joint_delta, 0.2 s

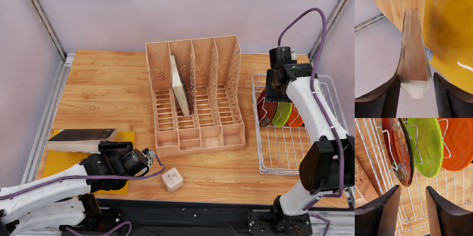R joints 7 93 86 -55 18 11, 368 -313 195, 48 -27 -83, -21 -96 19, 37. L joints -59 52 34 -50 -51 36, 197 257 152, 77 20 -60, -61 0 -79, 41. Camera -172 8 961, 52 2 -86, 2 -100 -1

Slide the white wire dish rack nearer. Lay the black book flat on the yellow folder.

R510498519511520470501 L500500500500500500459
